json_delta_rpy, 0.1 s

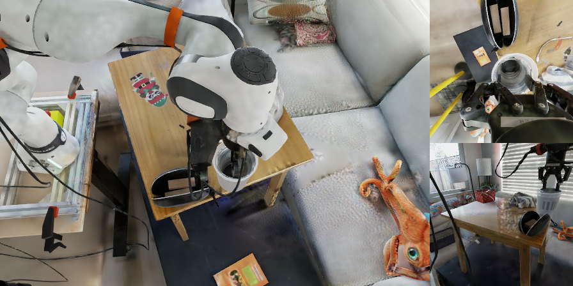R 612 -233 152, -2 1 -100, 5 100 0, 60. Camera 539 -530 838, 3 45 -89, 100 -8 0

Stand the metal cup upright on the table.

{"arm": {"position": {"x": 0.1, "y": -0.3, "z": -4.9}, "grip": 0.68}}
